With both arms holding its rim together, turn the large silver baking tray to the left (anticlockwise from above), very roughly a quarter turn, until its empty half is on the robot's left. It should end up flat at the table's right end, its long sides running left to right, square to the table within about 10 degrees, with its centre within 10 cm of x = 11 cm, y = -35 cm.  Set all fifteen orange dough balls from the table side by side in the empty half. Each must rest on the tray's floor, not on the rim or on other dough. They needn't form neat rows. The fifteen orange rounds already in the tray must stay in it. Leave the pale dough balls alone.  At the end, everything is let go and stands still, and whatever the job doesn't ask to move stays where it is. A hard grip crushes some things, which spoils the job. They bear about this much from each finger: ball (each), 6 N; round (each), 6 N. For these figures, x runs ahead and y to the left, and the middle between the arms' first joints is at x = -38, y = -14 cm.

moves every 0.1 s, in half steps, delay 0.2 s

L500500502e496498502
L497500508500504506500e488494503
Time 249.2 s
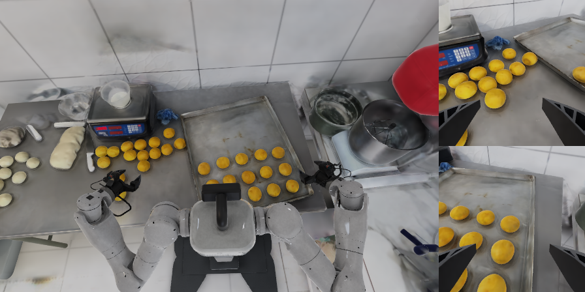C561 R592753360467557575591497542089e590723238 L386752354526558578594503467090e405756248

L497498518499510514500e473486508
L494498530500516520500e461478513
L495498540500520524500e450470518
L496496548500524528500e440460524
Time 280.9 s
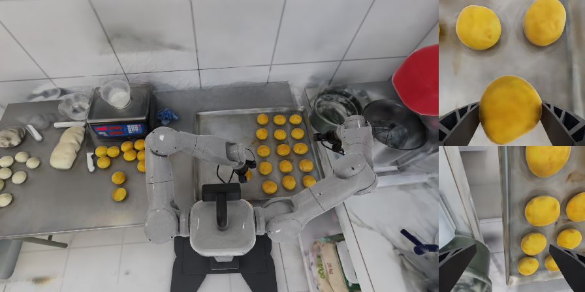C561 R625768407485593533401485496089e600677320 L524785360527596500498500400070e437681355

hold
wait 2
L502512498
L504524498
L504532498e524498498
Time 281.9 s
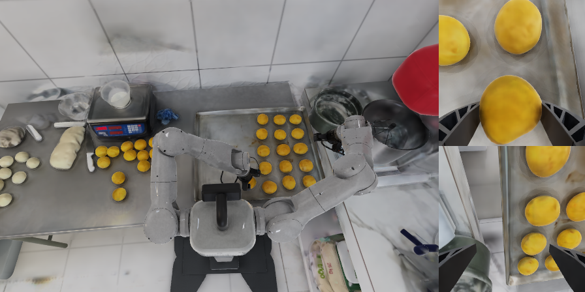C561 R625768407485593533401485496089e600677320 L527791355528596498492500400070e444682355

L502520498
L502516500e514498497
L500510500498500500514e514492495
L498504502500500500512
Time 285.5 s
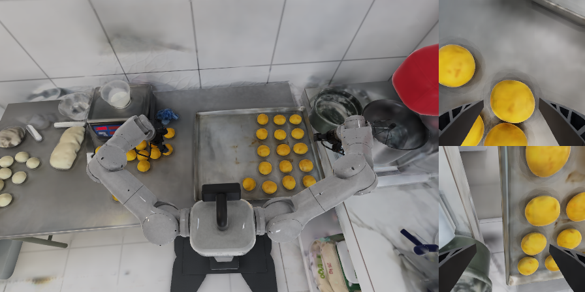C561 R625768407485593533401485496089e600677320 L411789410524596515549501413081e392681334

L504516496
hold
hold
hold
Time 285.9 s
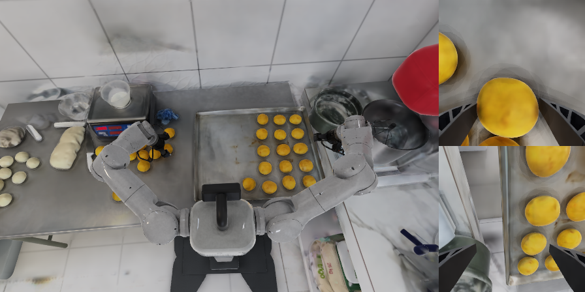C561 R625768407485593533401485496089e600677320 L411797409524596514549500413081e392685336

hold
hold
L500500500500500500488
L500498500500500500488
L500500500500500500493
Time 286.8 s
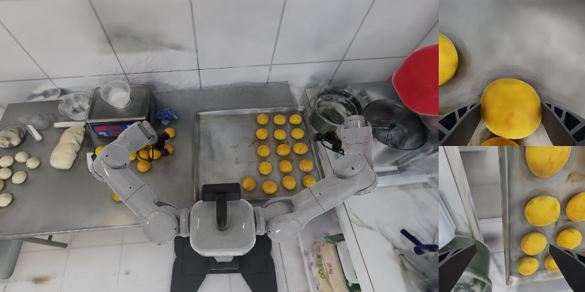C561 R625768407485593533401485496089e600677320 L412797409524596514549500413071e392685336

L500448500500500500495
L506426500
L513420493502498500508
L510448497
L502480502
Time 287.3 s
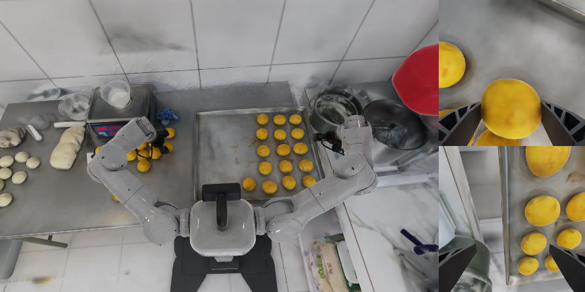C561 R625768407485593533401485496089e600677320 L413787408524596513549499413071e392681333

hold
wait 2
L520496503500502500500e506496504
L581484512506510496500e523484514
L665472514511520491500e546470526
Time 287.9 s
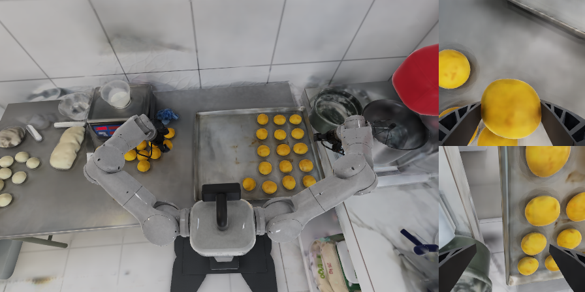C561 R625768407485593533401485496089e600677320 L415783408525596514550500413071e393676332

L729464495511528489500e568458533
L762468456511532489500e586452535
L766484404505534492500e600450532
L742504356498534500500e608454526
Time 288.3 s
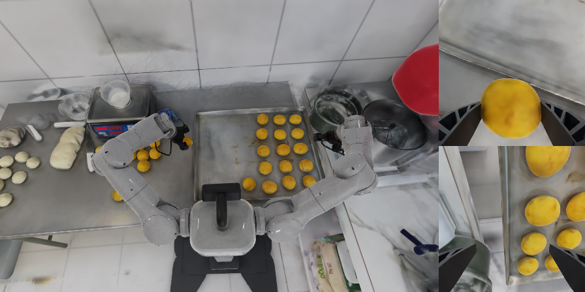C561 R625768407485593533401485496089e600677320 L450777408533593517538503408071e402672336

L694524322493530508500e611460520
L637538308491528513500e606466510
L580544321493524517500e594474505
L537538358495518516500e572484499
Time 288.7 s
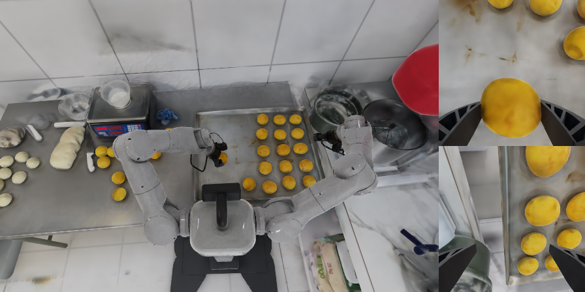C561 R625768407485593533401485496089e600677320 L495779379536593509520502402071e422663341

L513524413495512512500e544490499
L505510466500506504500e520496500
L502502494
hold
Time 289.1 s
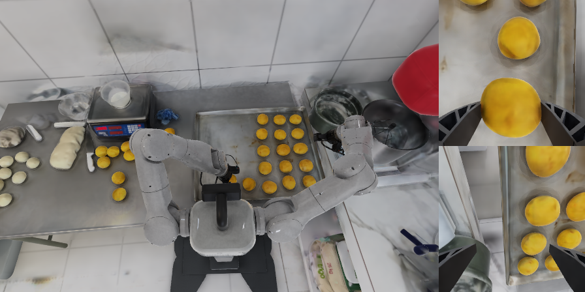C561 R625768407485593533401485496089e600677320 L502785355528596502510499400071e435660341

hold
hold
L500512500
L500524500
L500532498498502502500
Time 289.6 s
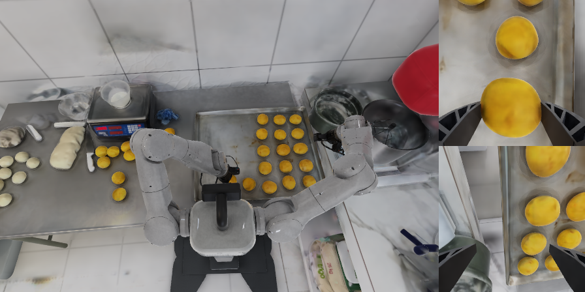C561 R625768407485593533401485496089e600677320 L502785355528596503509500400071e435660341

L500530498
L500530500
L500532500
L500528498
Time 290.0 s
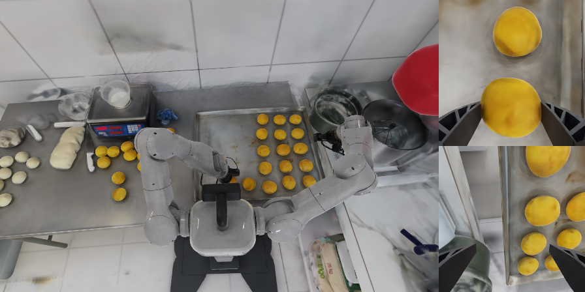C561 R625768407485593533401485496089e600677320 L502791355528596502508500400071e438663344

L500520498
L500516500
L500510500500500500514
L500506498500500500511
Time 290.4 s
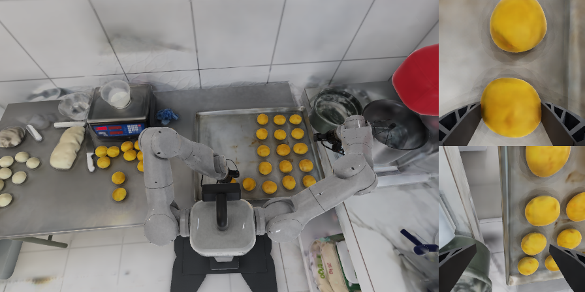C561 R625768407485593533401485496089e600677320 L502795354528596502508499400071e439666347

L502476500500500500506
L500450498
L495434512
L487434519
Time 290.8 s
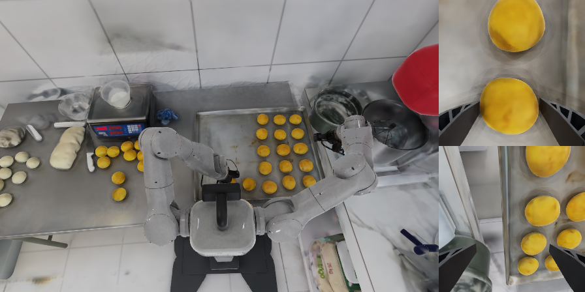C561 R625768407485593533401485496089e600677320 L502793354527596501508499400082e439665346

L491458515
L497484508
hold
hold
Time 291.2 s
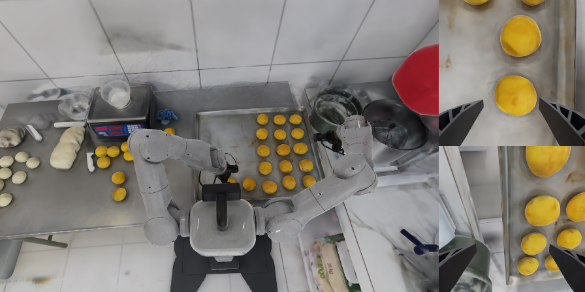C561 R625768407485593533401485496089e600677320 L501783356528596502509499400082e434659340

L501498518500494498500e494504504
L501490566504478494500e481512509
L492482630509452489500e467522514
L468478684509432485500e450534518
L425480717509416485500e438544521
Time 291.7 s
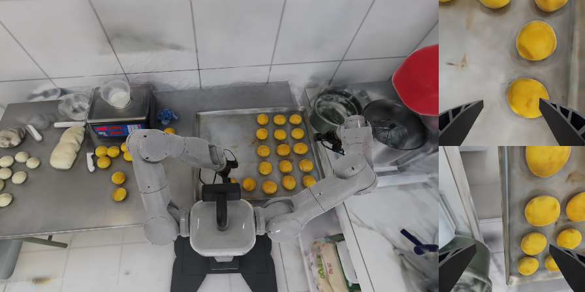C561 R625768407485593533401485496089e600677320 L501782366530595508520502402082e431660341

L370486731509404485500e430552519
L313500717505400488500e427558515
L265514685501398492500e427562509
L243528639498402494500e432560503
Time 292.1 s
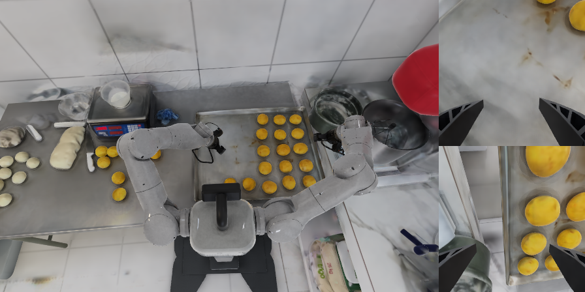C561 R625768407485593533401485496089e600677320 L482777410527591533574503432082e419668344

L240538591496412498500e438556497
L266538549494426500500e448550496
L316532518494444500500e460538493
L387522504496466500500e476524496
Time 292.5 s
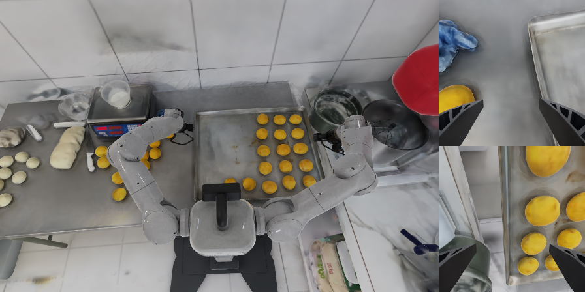C561 R625768407485593533401485496089e600677320 L431782436503590543600500493082e407679345

L456512499498486500500e490510499
L492506497
hold
hold
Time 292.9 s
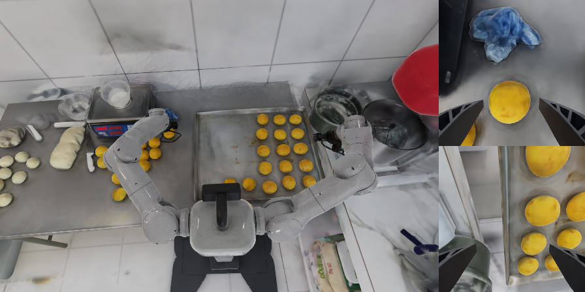C561 R625768407485593533401485496089e600677320 L412785438495591540599500514082e402684344

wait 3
L498526504e503514508
L497572508e510542523
L502586504e514548527
L504554496e509528515
L502514500
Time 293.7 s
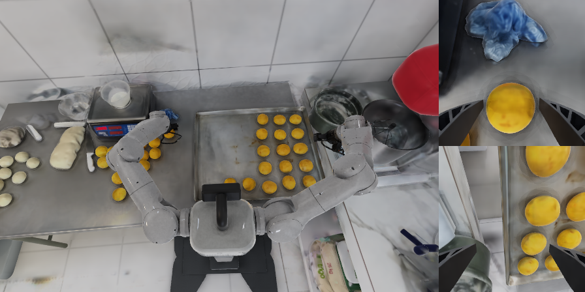C561 R625768407485593533401485496089e600677320 L411793439495591541599499514082e403688346

L502498504
L502498504
L502498504
hold
hold
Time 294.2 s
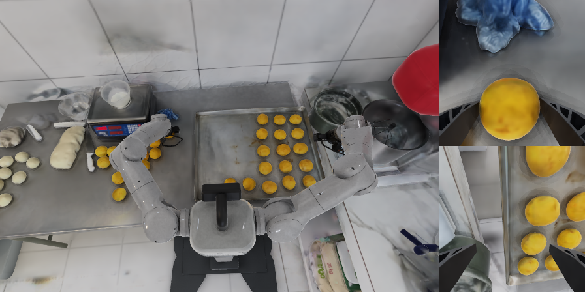C561 R625768407485593533401485496089e600677320 L411797439494591540599500514082e404691348

hold
L500498500500500500484
L500498500500500500484
L500498500500500500491
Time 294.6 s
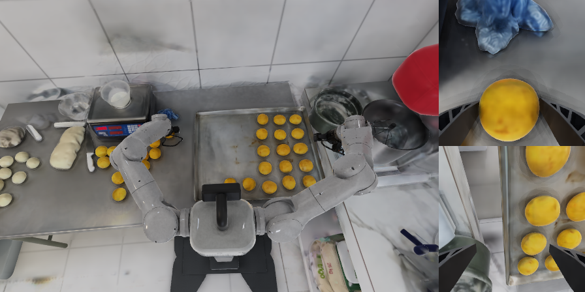C561 R625768407485593533401485496089e600677320 L411797439494591540599500514078e404691348

hold
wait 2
L500474500
L500448500
L506426500
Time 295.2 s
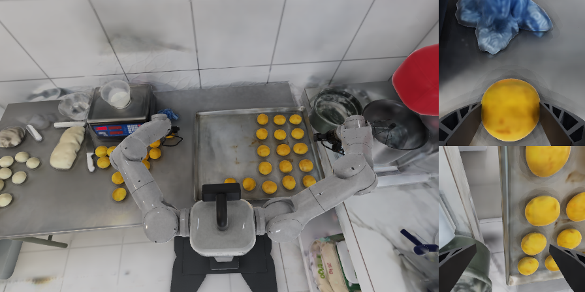C561 R625768407485593533401485496089e600677320 L412797438494592540599500514068e404690347

L514418495
L512448497
L504480502
hold
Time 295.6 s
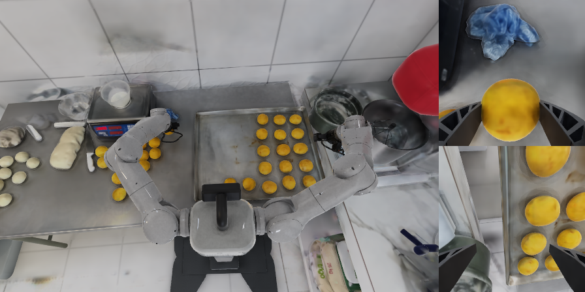C561 R625768407485593533401485496089e600677320 L414784438494592540599500514068e403684344

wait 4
L536500499500506500500e508498505
L637500494502526500500e535492519
L767502470502552500500e574486536
L861508415500572502500e607486546
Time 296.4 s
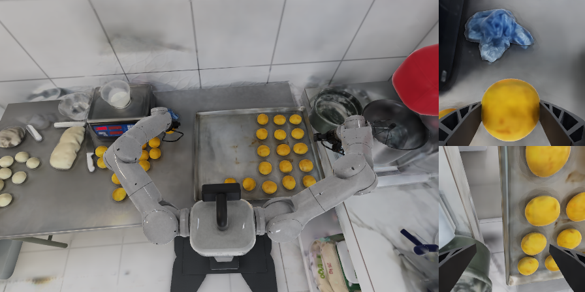C561 R625768407485593533401485496089e600677320 L419783437496591541599500510068e405682345

L736508428498548502500e572494529
L736510381498552502500e580496524
L781510315500568502500e604496524
L720510342496554498500e583498518
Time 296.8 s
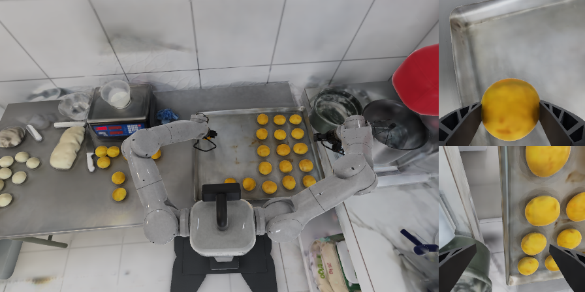C561 R625768407485593533401485496089e600677320 L474783425510591540596501474068e420680351

L656510343498546500500e571502511
L649504327500548500500e576504508
L629508331496544500500e568504505
L545504433500516500500e528502502
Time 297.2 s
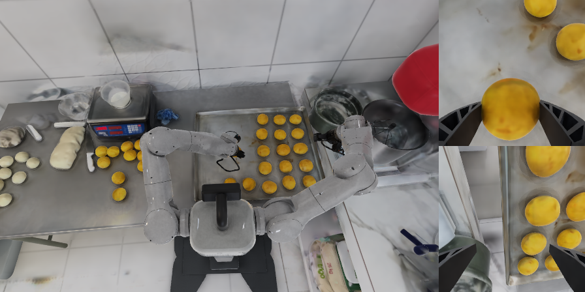C561 R625768407485593533401485496089e600677320 L515784392524591534580501440068e434680354

L511500487
hold
hold
hold
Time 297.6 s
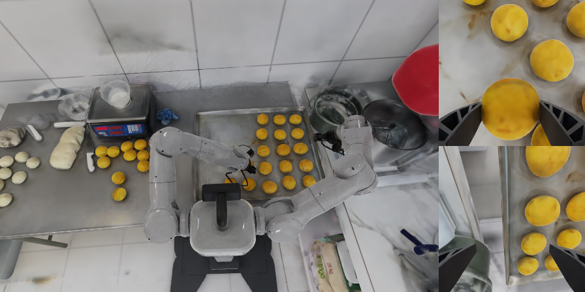C561 R625768407485593533401485496089e600677320 L526785377528591530572500431068e442680355

L502512498
L504524498500502500500
L502532496
L502528498
L500530498
L500530498
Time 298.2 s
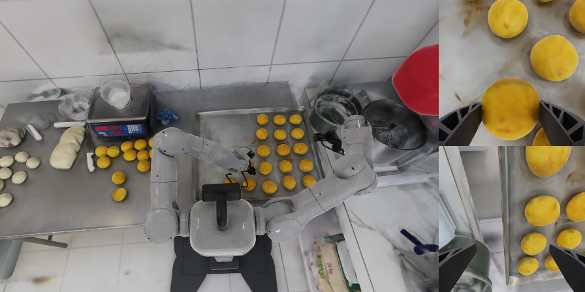C561 R625768407485593533401485496089e600677320 L527789377529591529572500430068e443683356

L500526496
L500520498e516496497
L500516500e518492495
L498508502500502500514
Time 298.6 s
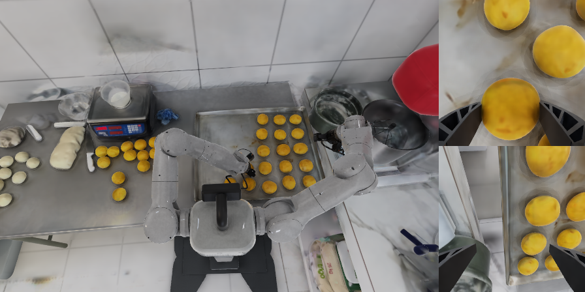C561 R625768407485593533401485496089e600677320 L527795377529591529572500430068e445685357

L500502502500502500514
L500474502500500500509
L498448502
L490434505
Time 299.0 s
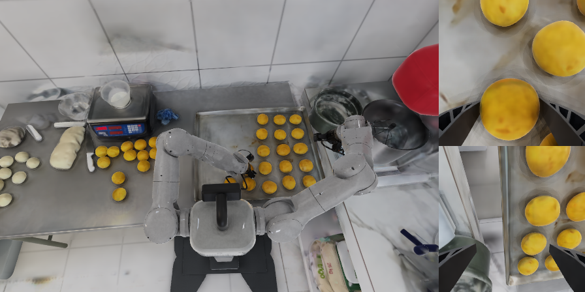C561 R625768407485593533401485496089e600677320 L527795376529591528571499430081e446684356

L479434508e469450480
L485458509e483468485
L496484506
hold
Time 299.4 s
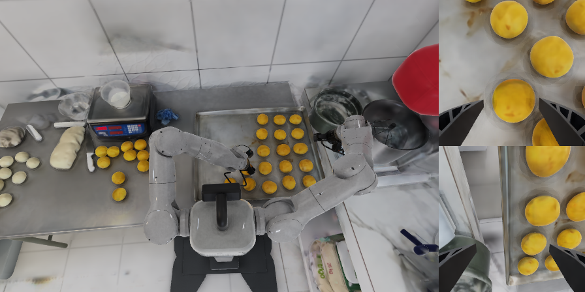C561 R625768407485593533401485496089e600677320 L525784377529591528571499430081e442677353

hold
L495498510e496498498
L481492537504500498500e484494497
L458484579510498495500e464490493
L431476611512496495500e447486490
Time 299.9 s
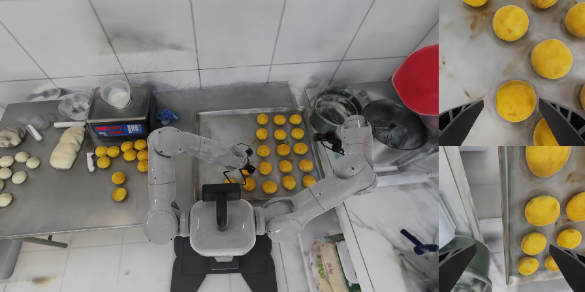C561 R625768407485593533401485496089e600677320 L524783379530591529571499429081e440675352

L400470635514494497500e433484485
L367466642516494497500e419484478
L333466636514494499500e410484469
L300470619510492505500e405488461
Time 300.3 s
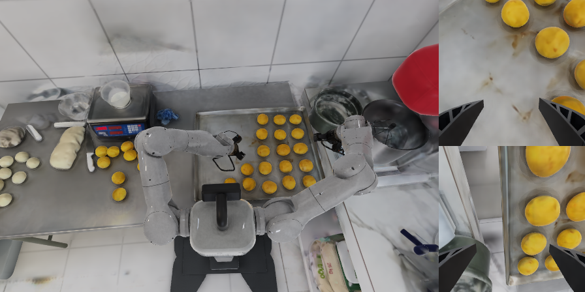C561 R625768407485593533401485496089e600677320 L506778404533586538571504430081e427672349

L274478597505490508500e403492455
L257490562499490508500e404498449
L249504525493490510500e406504443
L254516489487488511500e412510441
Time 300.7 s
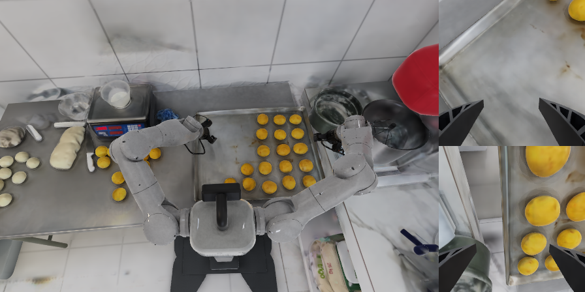C561 R625768407485593533401485496089e600677320 L462774423528586542573509432081e409671341

L270526459483486509500e422516440
L296534436479486506500e432518443
L329536425478486504500e444522450
L367534426482488503500e455520457
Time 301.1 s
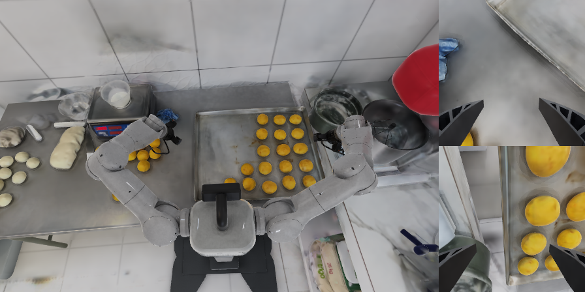C561 R625768407485593533401485496089e600677320 L421779417520592534576507435081e395673331

L404528439486492501500e468516468
L445516462490494499500e481510481
L477504486e493504491
L494500498
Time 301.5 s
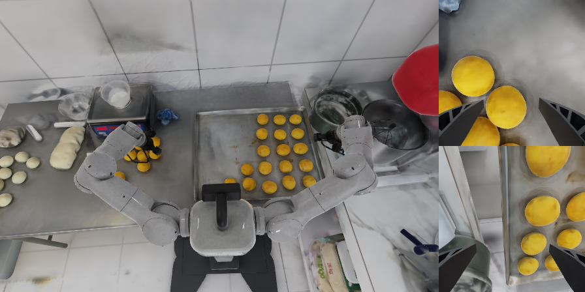C561 R625768407485593533401485496089e600677320 L397785404517596523580500440081e386676323

hold
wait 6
L498524502e501512510
L498572504e502532530
L500588498e503540534
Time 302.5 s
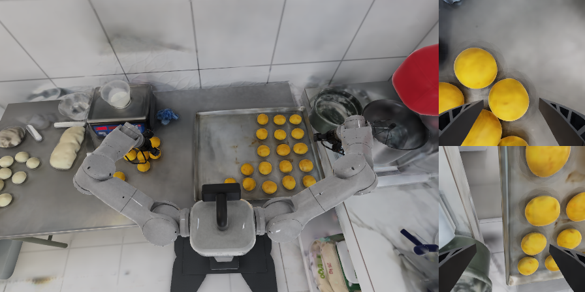C561 R625768407485593533401485496089e600677320 L395786403517596522581500441081e386678323

L503554490e502524520
L504516496
L504500504
L504500502
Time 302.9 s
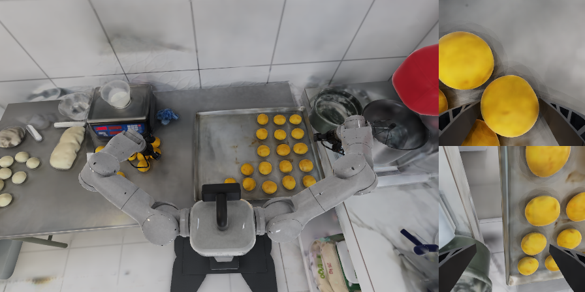C561 R625768407485593533401485496089e600677320 L394797403517596522581499441081e386683327

L504498502
L504498502
L504500502
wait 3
L500500500500500500482
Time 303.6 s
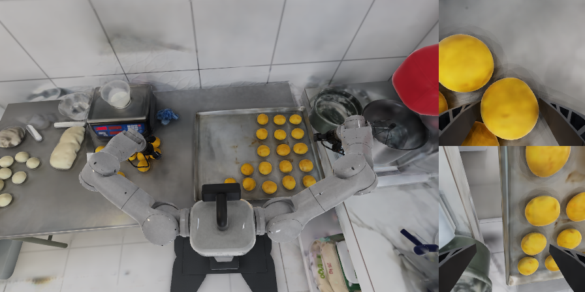C561 R625768407485593533401485496089e600677320 L395797403517596522581499441081e386683327

L500498500500500500482
L500498500500500500490
hold
hold
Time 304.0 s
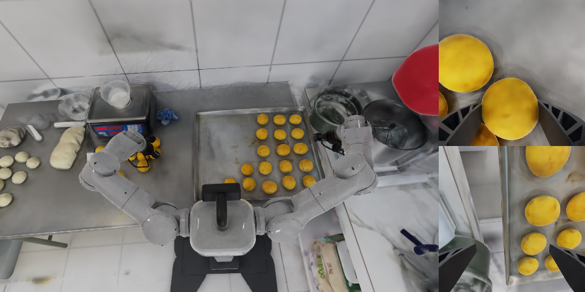C561 R625768407485593533401485496089e600677320 L395797403517596522581499441066e386682327

hold
L500474500
L500448500
L508426505
L518420503
L514448505
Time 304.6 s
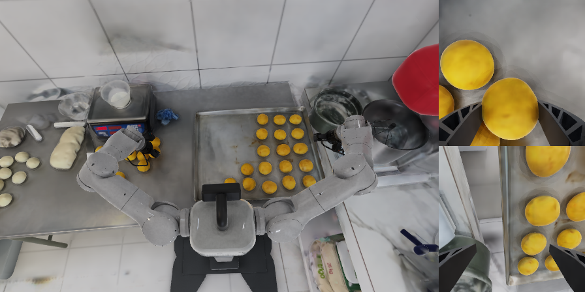C561 R625768407485593533401485496089e600677320 L395791402517596521581499441066e386680325

L506480506
hold
hold
hold
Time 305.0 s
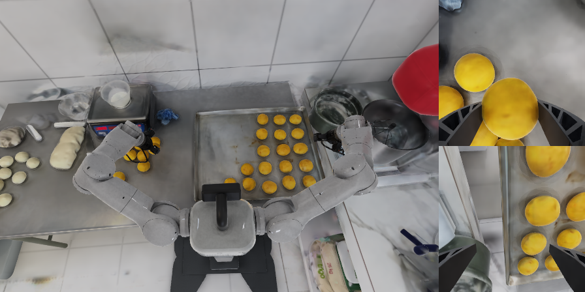C561 R625768407485593533401485496089e600677320 L397783403517596522581499441066e387675323

L505498508502500502500e504498504
L525486536506502504500e519492519
L561470569512502507500e539484541
L601460596515504509500e560482559
L647462601515508509500e579484572
L694474593513510509500e596492581
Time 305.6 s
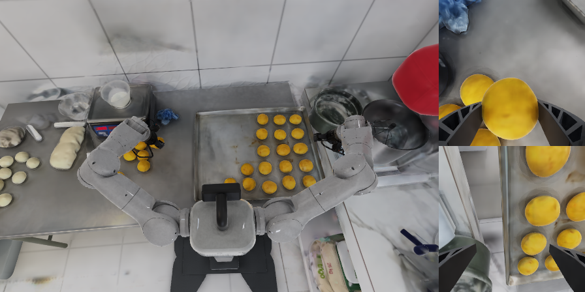C561 R625768407485593533401485496089e600677320 L406778413513595528581506441066e392673328

L738492566510514505500e610504583
L773512529504518500500e622514579
L784530481496518498500e627526570
L786542435490518495500e628536558
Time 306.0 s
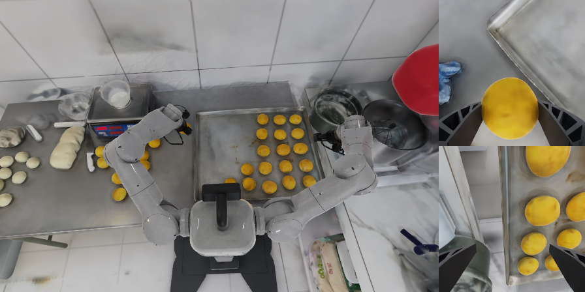C561 R625768407485593533401485496089e600677320 L447773430511592536577515438066e412672343

L766548398484518493500e621542543
L734548375480518495500e610544530
L688540374482516497500e593540519
L639528392484514497500e568532509
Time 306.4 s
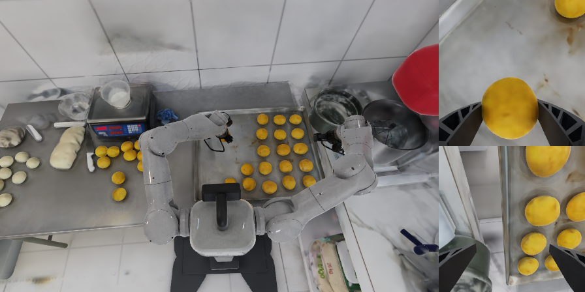C561 R625768407485593533401485496089e600677320 L501780416518594528570508429066e436678353

L580516430490508497500e540520505
L530506474e514508501
L506502496
hold
